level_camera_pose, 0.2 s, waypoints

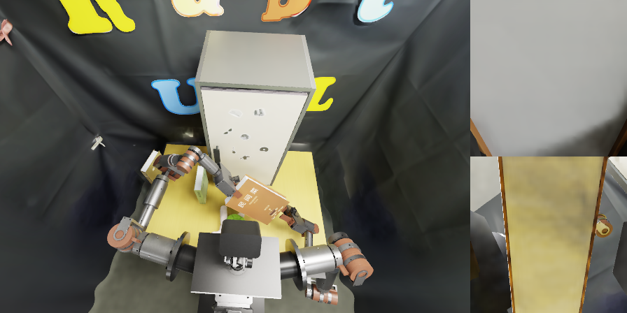R 249 1026 285, -80 -58 18, -16 49 86, 62. L 27 881 336, 61 73 -31, 17 -50 -85, 39. Camera 1396, 2 86 51, 100 -2 0
R562756321420442518484549586062 L507720334561573469517450415039

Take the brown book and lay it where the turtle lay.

R559754322420442517483549585058 L507720334561573469517450415035
